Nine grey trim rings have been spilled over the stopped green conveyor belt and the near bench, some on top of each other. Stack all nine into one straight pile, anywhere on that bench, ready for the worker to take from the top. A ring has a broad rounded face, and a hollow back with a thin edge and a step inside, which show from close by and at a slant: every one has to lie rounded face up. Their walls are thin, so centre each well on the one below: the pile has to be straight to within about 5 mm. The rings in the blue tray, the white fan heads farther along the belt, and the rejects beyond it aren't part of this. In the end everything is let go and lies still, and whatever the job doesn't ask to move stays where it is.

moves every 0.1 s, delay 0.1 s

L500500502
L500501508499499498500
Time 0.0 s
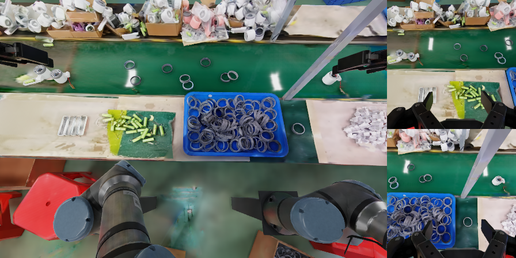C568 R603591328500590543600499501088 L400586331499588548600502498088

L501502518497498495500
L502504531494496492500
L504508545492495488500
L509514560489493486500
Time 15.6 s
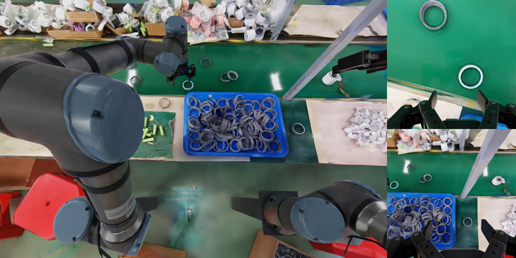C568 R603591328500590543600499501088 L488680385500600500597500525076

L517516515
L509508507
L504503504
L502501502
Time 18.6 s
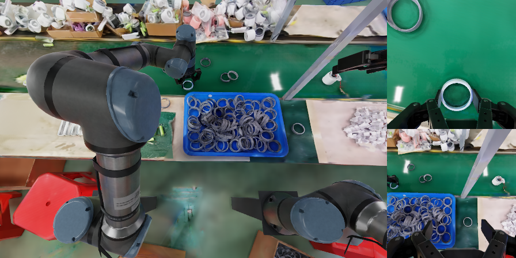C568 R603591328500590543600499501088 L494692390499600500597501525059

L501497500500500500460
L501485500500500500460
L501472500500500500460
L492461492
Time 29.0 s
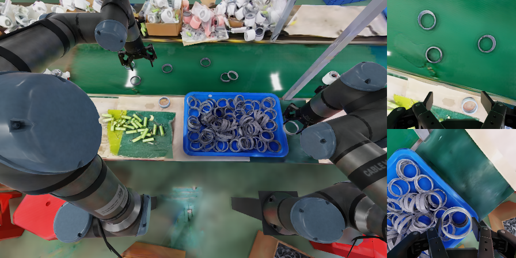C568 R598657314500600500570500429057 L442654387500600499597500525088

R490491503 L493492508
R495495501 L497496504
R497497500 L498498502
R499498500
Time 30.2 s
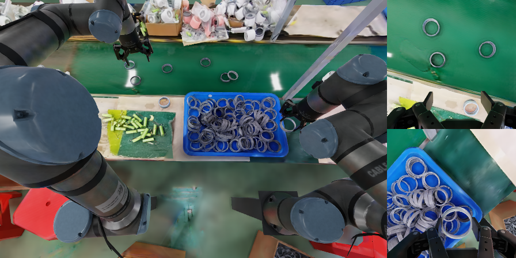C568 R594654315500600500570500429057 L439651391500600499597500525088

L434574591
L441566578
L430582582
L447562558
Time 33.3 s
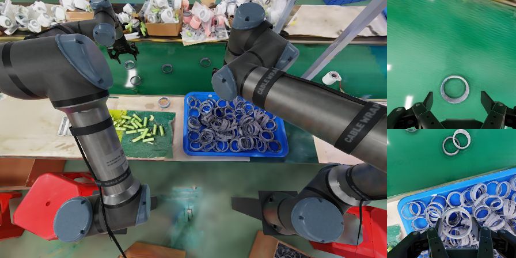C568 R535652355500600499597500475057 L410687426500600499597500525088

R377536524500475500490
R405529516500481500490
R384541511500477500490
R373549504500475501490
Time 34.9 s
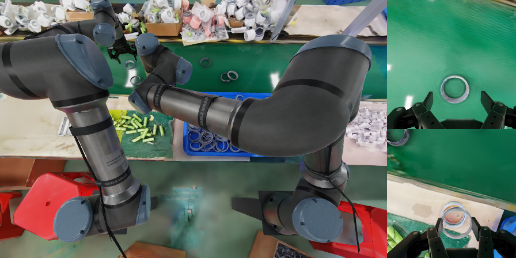C568 R464678361500600500597500525057 L410687426500600499597500525088

hold
hold
R499505500 L499505500500500500488
R498510499 L498510500500500500488
R498515499 L498514500501500500488
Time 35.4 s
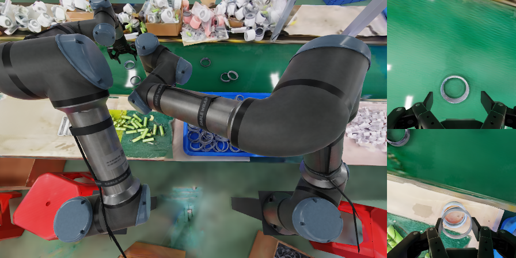C568 R464678361500600500597500525057 L410687426500600499597500525088

R498519498 L498519500
R499516499 L498518499
R499513499 L498515499
R500509499 L499511499
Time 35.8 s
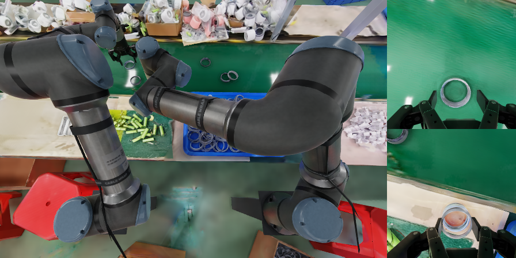C568 R463682361500600500597500525057 L409690427500600500597500525076

R500506499 L499508499
R501504499 L499505499
R501503499 L500504499
R501502499500501500518 L500503499499500500460
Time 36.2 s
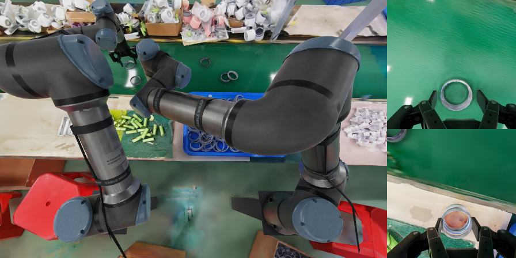C568 R463683361500600500597500525057 L409691427500600500597500525076

R501501499500501500518 L500502499499500500460
R500500500500501500518 L500500499499500500460
R500500500500500500518
R500499500500500500513 L500498501500500501460
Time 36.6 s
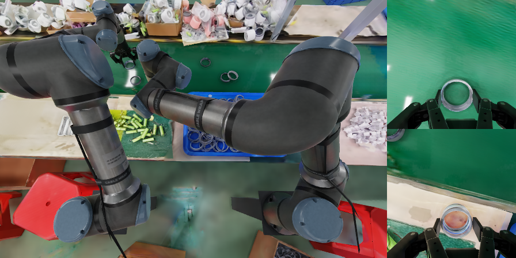C568 R463684361500600500597500525069 L409692426500600500597500525058

L500498501500500501460
R500486500500500500512 L500485501500500501460
R500473500500500500513 L501473501500500500460
R499464500504500507512 L506463493496500493490
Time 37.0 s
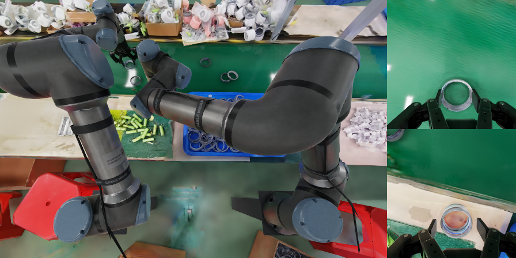C568 R463683361500600500597500524075 L409692426500600499597500525058

R497457501508500515512 L511454486493500486490
R496456500512500521500 L520451473489500479490
R496456500515500526500 L526449464486500474490
R497456500516500528500 L531448456485500472490
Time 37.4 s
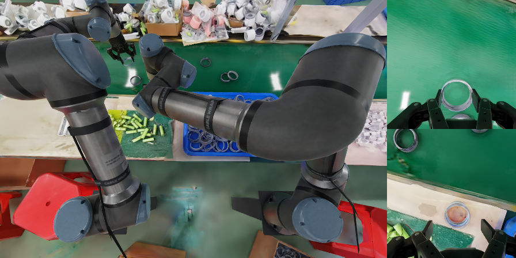C568 R462674361491599505597507525087 L411683423509599493597493525058

R497455500517500529500 L534447453484500471490
R497455499517500529500 L536447451484500471490
R497455499517500529500 L536447450484500471490
R497455499518500530500 L537447450484499470490
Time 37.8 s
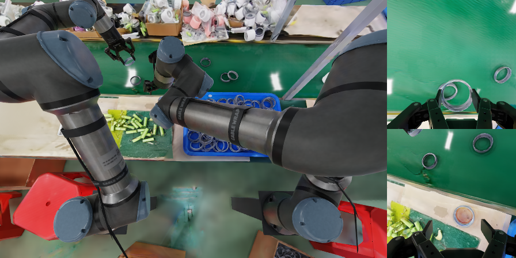C568 R461664361468593519593526527087 L419671412532593480593474527058

R497455499518500530500 L537447449484499470490
R497454499518500530500 L537447450484499470490
R498454498517500530500 L536446450483499470490
R498454498517500530500 L536446450483499471490
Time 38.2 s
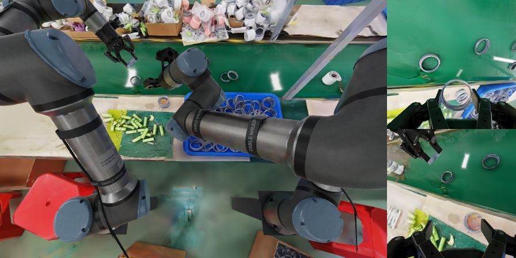C568 R460654360447579532584543532087 L428659399553578467584457532058

R498454498517500530500 L536446450483499471490
R498453498517500530500 L536446450484499471490
R498454498517500529500 L535446451484499470490
R499455498517500529500 L535447451484499470490
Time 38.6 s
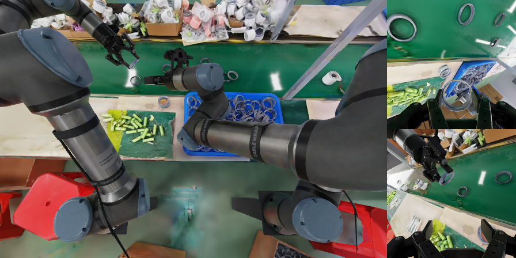C568 R459643360430558542571558540087 L437647387570558457572443540058

R499456498517500529500 L535447450483499470490
R499456498517500529500 L535447450483499470490
R499456497517500529500 L535447451483499471490
R499456497517500530500 L535447451483499471490
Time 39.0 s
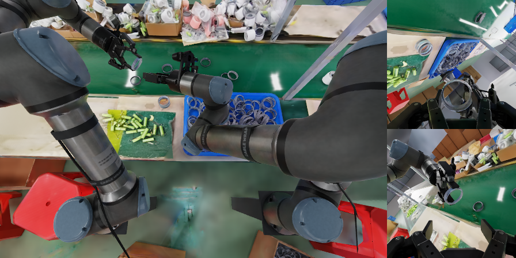C568 R458632360419533548556567549087 L445635374581532451556433549058

R499456496518500530500 L535447451484499471490
R499466497514500523500 L527460463488499478490
R500477498509500516500 L518472475492499485490
R500487499505500509500 L510484486495500491490
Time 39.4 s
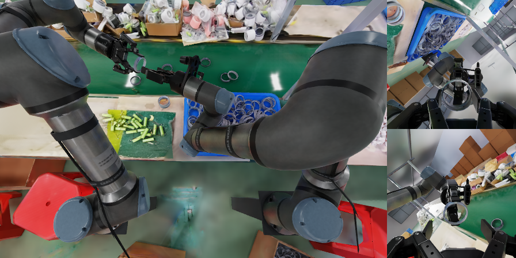C568 R458622359414507551540571558087 L453623363586506449540430559058

R500494499503500504500 L505491493498500496490
R500497500 L503495497
L502498498
hold
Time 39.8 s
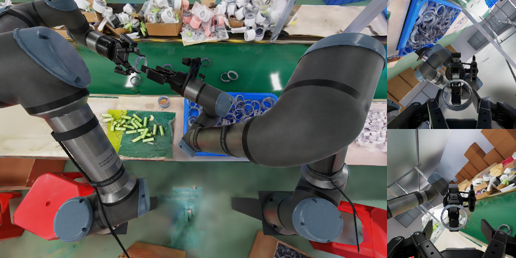C568 R458620359414500551536571561087 L455620361586500448537430561058

hold
hold
hold
hold
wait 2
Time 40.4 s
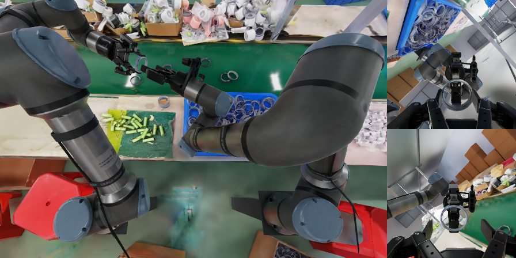C568 R458620359414500551536570561087 L455620360586500449536429561058

hold
hold
R495498501499500500488
R490497503500500500488
R486496505500500500488
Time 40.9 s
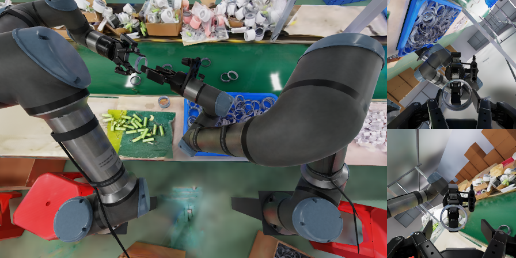C568 R457620359414500551537570561087 L455620360586500449537429561058

R482496506
R484498506
R487500505
R491500503
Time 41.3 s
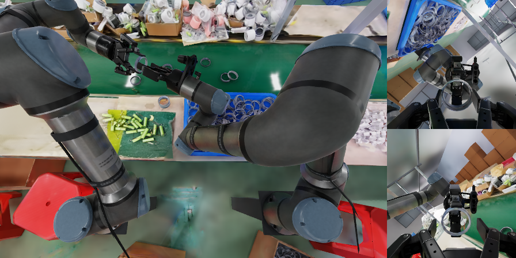C568 R454619361414500551537570561075 L455620361586500449537429561058

R495501502
R497501501
R498501500
R498501500500500500460
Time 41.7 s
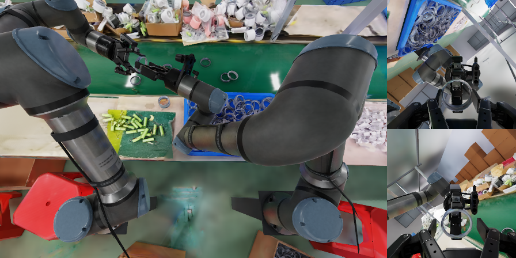C568 R453619361414500551537570561075 L455620361586500449537429561058

R499501500500500500460
R499501500500500500460
R500500500
R500500499500500500460
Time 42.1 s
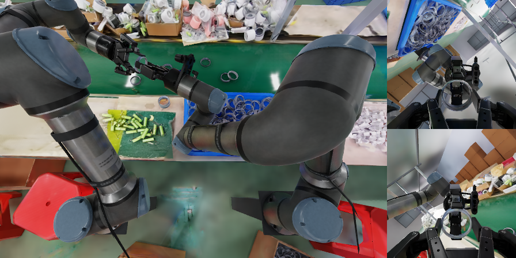C568 R452619361414500551537570561058 L455620360586500449537429561058

R501499499500500501460
R501499499500500501460 L500500501500500500518
R501499499500500501460 L500500501500500500518
L500500501500500500518
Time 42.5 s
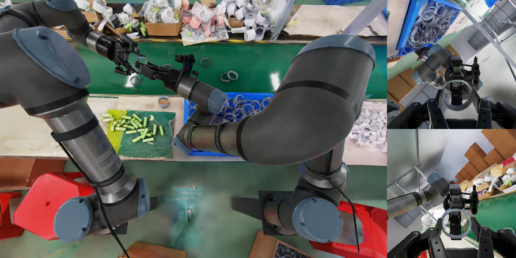C568 R452619361414500551537570561057 L455620360586500448537429561058

L500500501500500500518
R505500497 L495500503500500500514
R509501495 L491500506
R509506495497500496490 L488503509502500504513
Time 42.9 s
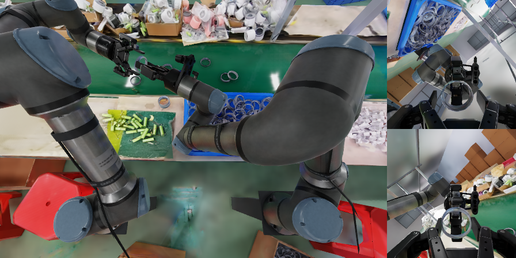C568 R453619361414500551536571561057 L455620361586500448537429561075

R508510497495500492490 L487507511505500507513
R507515498493500488490 L487510513507500511512
R505519500492500486490 L487513514508500514512
R505521501491500485490 L487512514509500515500
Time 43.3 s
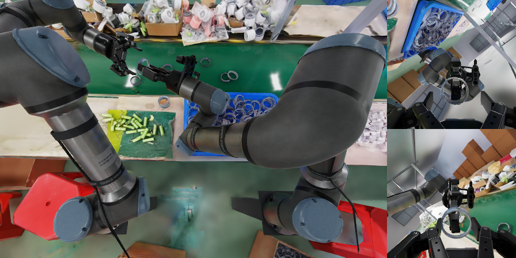C568 R454622360414506551540571559057 L452622363586506449540430559088

R505522501491500484490 L487512514509500516500
R505523502491500484490 L487513514510500516500
R505523502491500484490 L487513514510500516500
R505523502491500484490 L487513514510500517500
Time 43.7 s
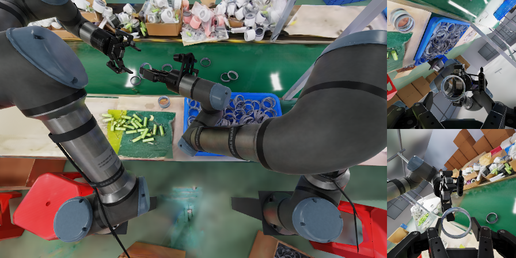C568 R455627360416521550549569553057 L449625367584520449549431553088

R505523501490500484490 L487513515510500517500
R505523501490500484490 L487513515510499517500
R505523501490500483490 L488513514510500516500
R505523501491500483490 L488513514510500516500
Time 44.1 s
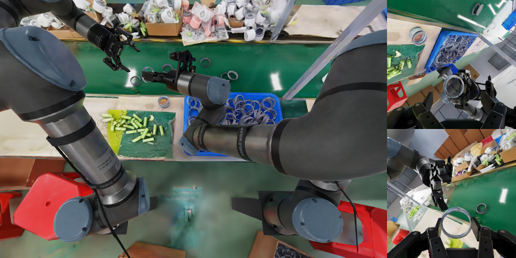C568 R456633360420536548558566548057 L445629370580536452558434548088

R505522501491500484490 L488512514510500516500
R505522502491500484490 L488512514509500516500
R505522502491500484490 L488512514509500517500
R505521502491500484490 L488513515509500517500
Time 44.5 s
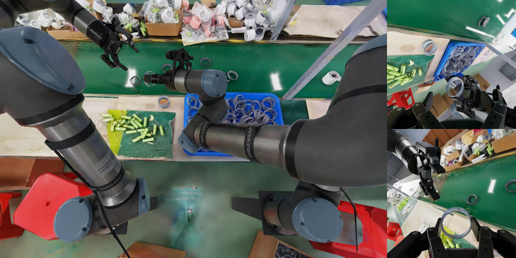C568 R456639360425550544566561543057 L443632374574550455566439543088

R505521502491500484490 L488513515510500517500
R505521502491500484490 L488513515510500516500
R505521502491501484490 L487513514510500516500
R505521502490501484490 L487512514510500516500
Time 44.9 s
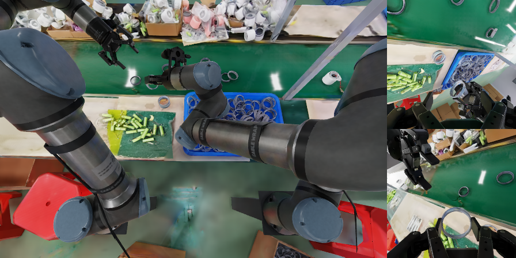C568 R457644360433563539574555538057 L440636378567563460575445538088

R505521502490501484490 L487512514510500516500
R505521501490500484490 L487512515510500517500
R505521501491500484490 L487512515510500517500
R505521501491500484490 L488513515510500517500
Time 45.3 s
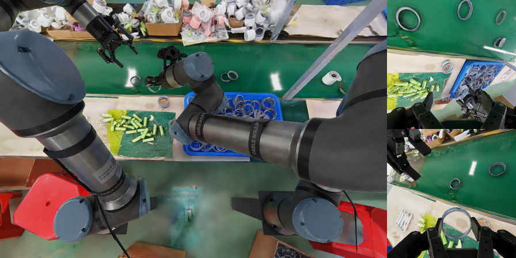C568 R458649360441573535580549534057 L437638381559573465580451534088

R506522502491500483490 L488512515510500516500
R505523502491500483490 L488512515510500516500
R505523501491500483490 L487512515510500516500
R505523501491500483490 L487512514510500516500
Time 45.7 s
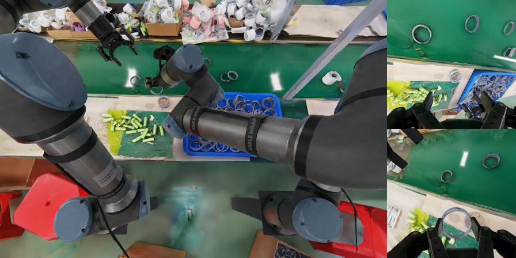C568 R459655361453584528587539531057 L433642385547584472587461530088

R505523501490500484490 L487512514509499516500
R505523500490500484490 L487512514509499516500
R505522500490500484490 L488512514509499516500
R504517501493500487490 L490509511507500513500
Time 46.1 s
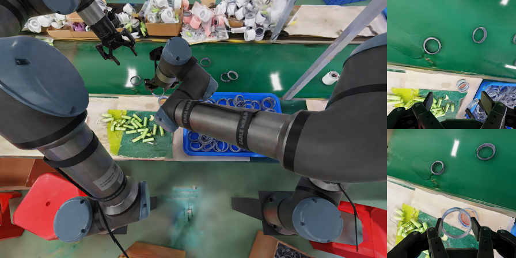C568 R460661361465591521592529528057 L430646389535591479592471528088

R504516501493500488490 L491508511507500512500
R504515501494500489490 L492507510507500511500
R503514501494500490490 L492506509507500510500
R503513501494500490490 L492506509506500510500
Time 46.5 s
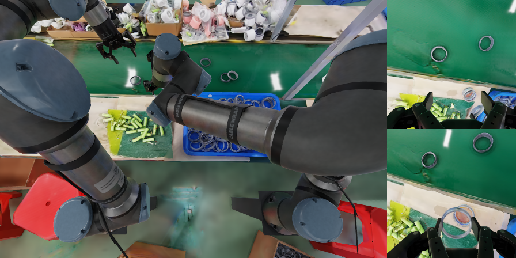C568 R461665361475596515594521526057 L428648391526595484594479526088

R503513501495500490490 L493506508506500510500
R503512501495500491490 L493506508505500509500
R503511500495500492490 L494505507505500508500
R503510500496500492490 L494504507505500508500
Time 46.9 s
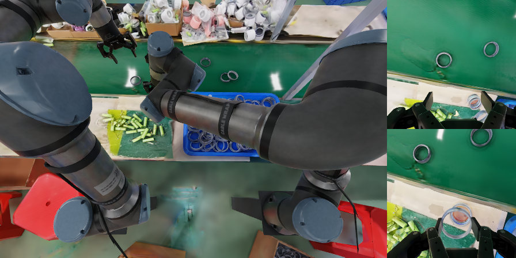C568 R461668361482598510596515526057 L426650394518598489596485525088

R503509500496500493490 L495504506504500507500
R502508500496500493490 L495503505504500507500
R502508500497500494490 L496503505504500506500
R502507500497500495490 L496503504503500505500
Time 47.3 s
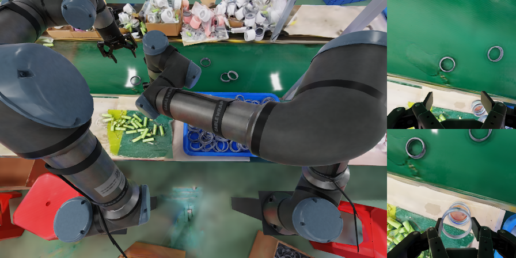C568 R462670361488599507596510525057 L424651395512599492596490525088

R502507501497500495490 L497502504503500505500
R502505501498500496490 L497501503503500504500
R501505501498500496490 L498501503502500504500
R502504501498500497490 L498501502502500503500
